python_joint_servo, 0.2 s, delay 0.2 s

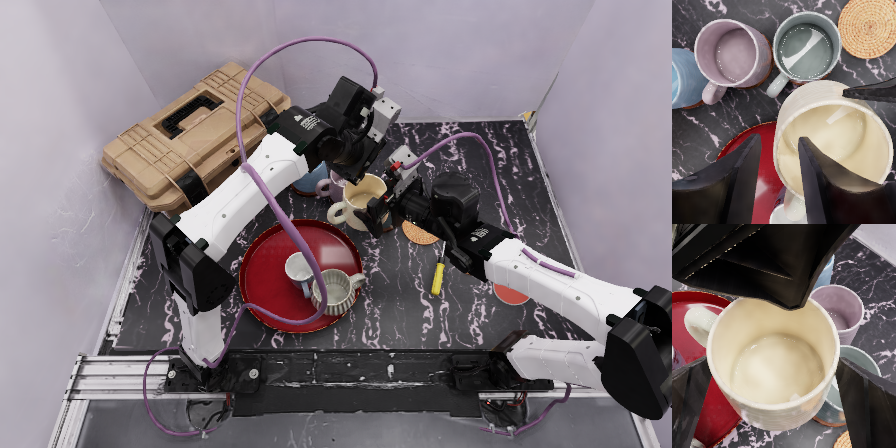R joints 36 72 43 17 -12 -4, 309 -38 229, 65 73 -20, 75 -66 3, 90. L joints -42 110 117 -57 -3 3, 358 -5 257, 51 -38 -77, -67 -74 -7, 27. Camera -126 22 852, 51 2 -86, 0 -100 -3
right.servo_j([0.636, 1.252, 0.747, 0.296, -0.204, -0.062])
right.gripper.move(0.090)
left.servo_j([-0.734, 1.918, 2.047, -1.003, -0.056, 0.045])
left.gripper.move(0.027)

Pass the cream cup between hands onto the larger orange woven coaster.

right.servo_j([0.429, 1.186, 0.699, 0.262, -0.389, -0.095])
right.gripper.move(0.050)
left.servo_j([-0.736, 1.961, 2.266, -1.201, -0.058, 0.045])
